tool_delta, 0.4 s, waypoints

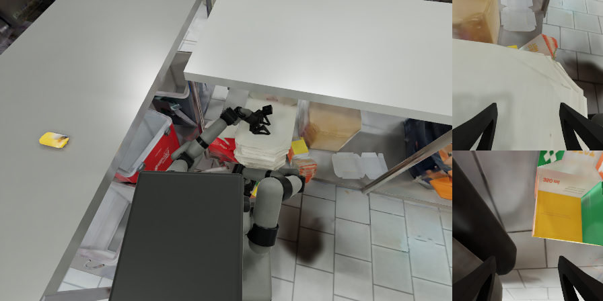R 111 1293 419, 27 95 -15, 39 4 92, 57. L 186 961 633, 79 59 -16, -12 -12 -99, 58. Camera 1449, -2 88 47, 100 2 0

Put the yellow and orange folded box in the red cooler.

R527500517500494499488 L500500500500500500502
